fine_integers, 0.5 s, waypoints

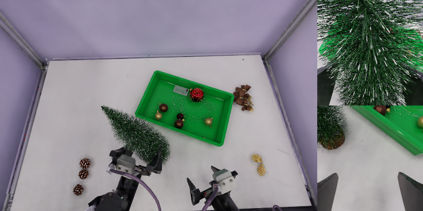R 186 -141 122, 88 34 -34, 36 -93 -1, 87. L 285 34 164, 92 -37 12, -39 -89 22, 87. Camera 153 3 758, 41 -2 -91, -4 -100 0
18642,-14068,12193,-23637,-4351,-16621,8725,28454,3425,16364,18269,-1439,19695,8708

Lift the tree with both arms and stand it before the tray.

18645,-14063,12198,-23637,-4375,-16615,8740,26362,4030,17313,17840,-1107,19512,8740
